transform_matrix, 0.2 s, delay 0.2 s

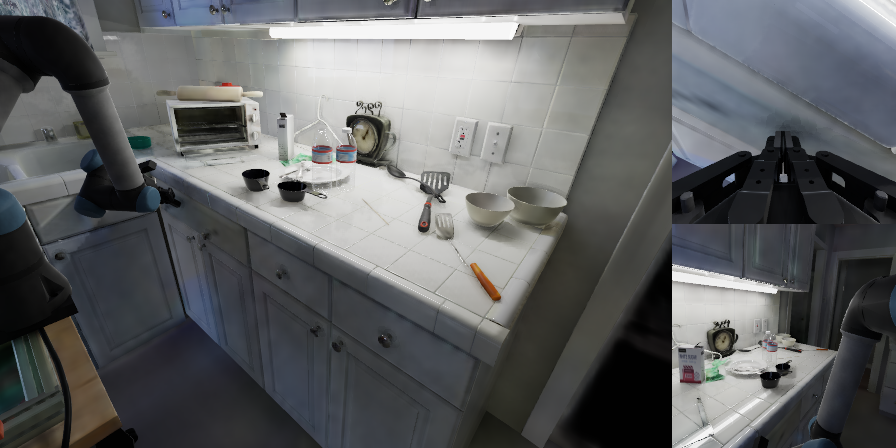R 446 408 110, 70 4 -71, 40 -84 35, 1. Camera 67 -769 620, 64 61 -47, 70 -72 2
matrix: 0.585 0.404 0.703 0.446 0.534 -0.845 0.041 0.408 0.610 0.351 -0.710 0.110; gripper: 0.001

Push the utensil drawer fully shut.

matrix: 0.585 0.403 0.704 0.427 0.533 -0.845 0.042 0.406 0.612 0.351 -0.709 0.115; gripper: 0.041
